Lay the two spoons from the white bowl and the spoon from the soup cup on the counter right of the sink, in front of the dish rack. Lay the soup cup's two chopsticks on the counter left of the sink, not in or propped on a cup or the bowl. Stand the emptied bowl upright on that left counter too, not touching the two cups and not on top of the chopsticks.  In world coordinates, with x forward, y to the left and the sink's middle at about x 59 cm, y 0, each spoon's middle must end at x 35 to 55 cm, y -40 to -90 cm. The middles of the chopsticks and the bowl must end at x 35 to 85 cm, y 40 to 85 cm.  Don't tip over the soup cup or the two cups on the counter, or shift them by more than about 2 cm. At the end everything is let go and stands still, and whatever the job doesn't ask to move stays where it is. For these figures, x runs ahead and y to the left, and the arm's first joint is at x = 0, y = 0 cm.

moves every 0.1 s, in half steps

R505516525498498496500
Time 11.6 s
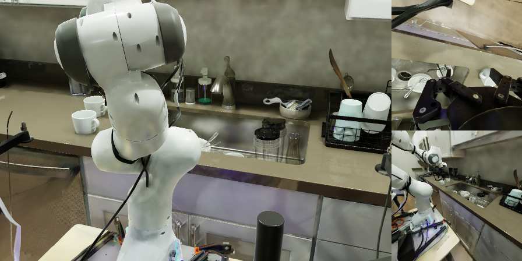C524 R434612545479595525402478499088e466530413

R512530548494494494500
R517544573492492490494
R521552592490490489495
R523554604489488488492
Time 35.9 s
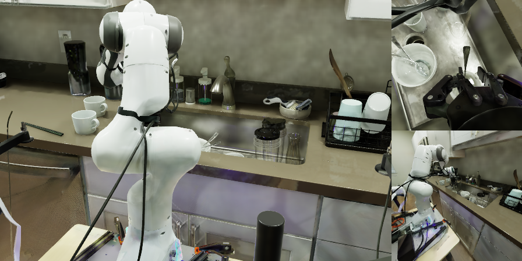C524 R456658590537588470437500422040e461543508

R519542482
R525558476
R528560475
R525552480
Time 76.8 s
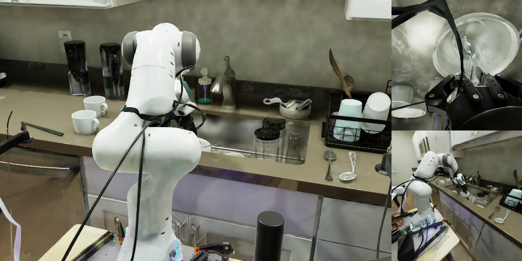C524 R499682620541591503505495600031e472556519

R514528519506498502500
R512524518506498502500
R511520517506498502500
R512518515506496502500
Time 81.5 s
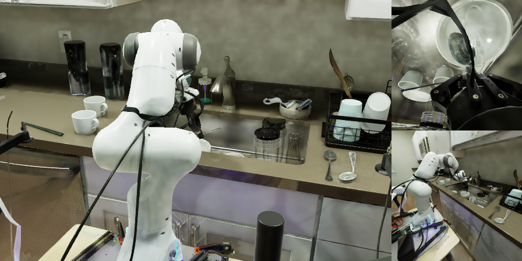C524 R502671620542590489511507599005e473557520

R496518517498498506495
R496516517498498506495
R498512518
R499506516
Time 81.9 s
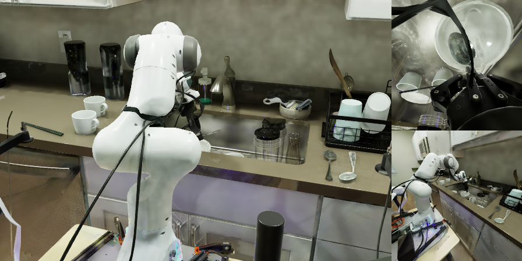C524 R502673621540591488511509599005e473559521

R500500512
R500498507
R499496502
hold
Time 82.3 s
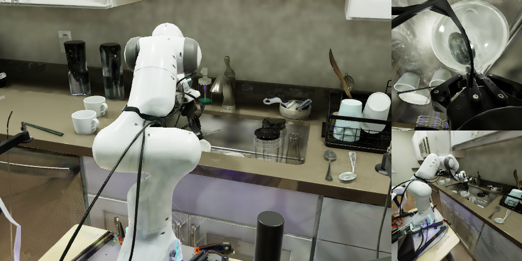C524 R502673623540591488510508599005e473561522

R499498497
R501498496
R501498496
R501498496
R501498496
R501498496
R501498496
R501498496
R495480475501492503495
R490462453498484506495
R484444432499476509495
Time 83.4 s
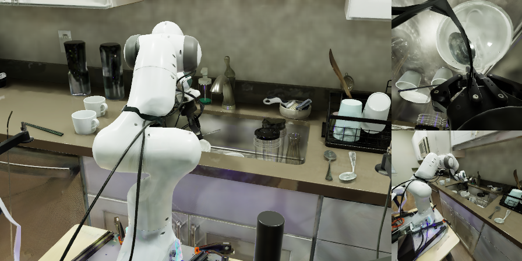C524 R501672620539591488507511599005e473558520

R481432423501472510495
R480428418502470511495
R480430413502470511495
R483434413502470511495
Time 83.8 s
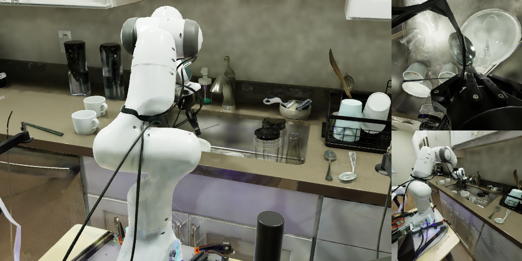C524 R499662610536593491493513599005e474545510

R486438415502470511495
R493444419504468512495
R498446422503468514495
R510446423504470512495
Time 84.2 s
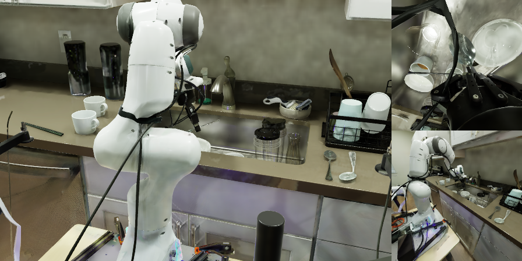C524 R499653599533594494478514596005e474535498

R519446424504472512495
R532446425504474512495
R542448429505474510495
R553454434505474510495
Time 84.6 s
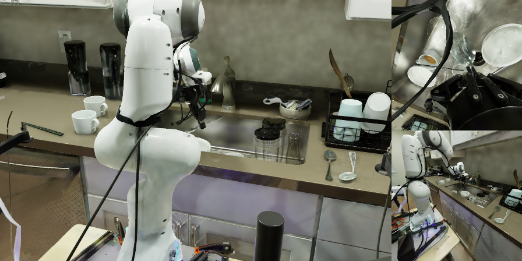C524 R504646589528596497465514593005e475528486

R560458437505474510495
R567466441505474510495
R573472443506476509495
R551482462507484504495
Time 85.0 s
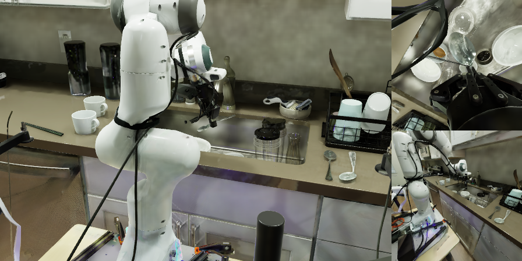C524 R515641580524597498453513588005e475524476

R549486465507486504495
R548488467507484504495
R560490463506484506495
R572490459506484506495
